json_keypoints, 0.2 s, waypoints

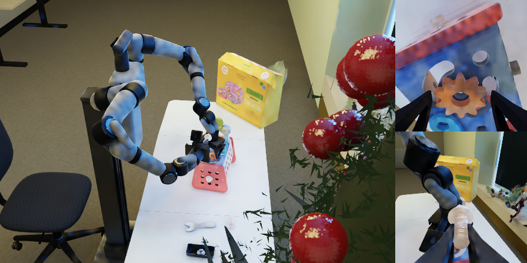R 359 -161 353, 25 97 1, 97 -25 2, 13. L 376 -9 171, 1 -1 -100, -85 53 -1, 63. Camera 500 -1527 1342, -10 82 -56, 99 12 0
{"right": {"points": [329.2, -277.2, 352.5, 343.2, -156.9, 352.8, 375.6, -165.3, 353.5]}, "left": {"points": [375.4, -6.9, 291.2, 341.0, 13.1, 170.7, 411.5, -30.4, 171.8]}}

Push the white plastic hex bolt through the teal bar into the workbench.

{"right": {"points": [329.4, -277.3, 352.6, 350.0, -158.7, 353.0, 369.3, -163.8, 353.5]}, "left": {"points": [374.7, -7.4, 302.8, 339.5, 12.4, 182.2, 411.4, -31.8, 183.5]}}
